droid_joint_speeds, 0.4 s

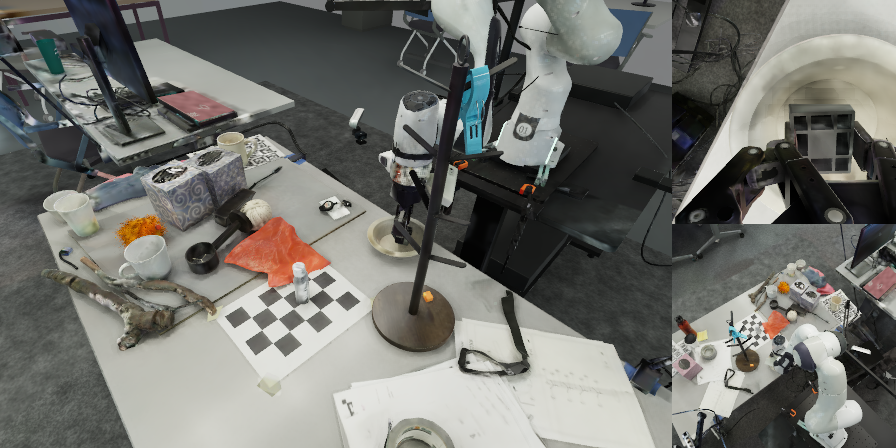R joints -28 32 12 -137 -29 168 76, 465 -83 34, 0 1 -100, 90 44 0, 44. Camera 1091 308 657, -55 -54 -64, -71 71 0

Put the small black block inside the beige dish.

[-0.01, 0.00, 0.01, 0.01, -0.02, 0.00, 0.01, 0.94]
